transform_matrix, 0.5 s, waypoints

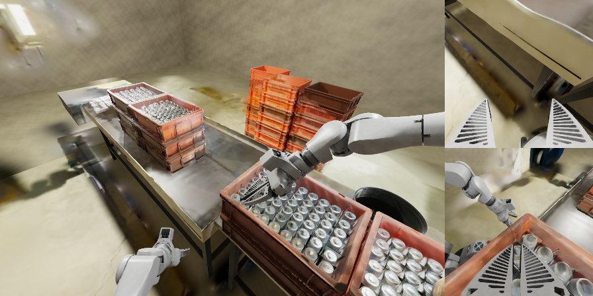R 456 -57 289, 0 65 -76, 100 -1 -1, 13. L 441 242 -47, 50 2 -86, 0 -100 -3, 119. Base. Camera 57 27 799, 81 0 -58, 0 -100 0
right matrix: 0.011 1.000 0.000 0.456 0.757 -0.008 0.653 -0.057 0.653 -0.007 -0.757 0.289; gripper: 0.013
left matrix: 0.864 -0.002 0.503 0.441 -0.017 -1.000 0.024 0.242 0.503 -0.029 -0.864 -0.047; gripper: 0.119
base: 0.000 0.000 0.000

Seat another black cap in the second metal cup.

right matrix: 0.013 1.000 0.000 0.457 0.755 -0.010 0.655 -0.056 0.655 -0.009 -0.756 0.284; gripper: 0.000
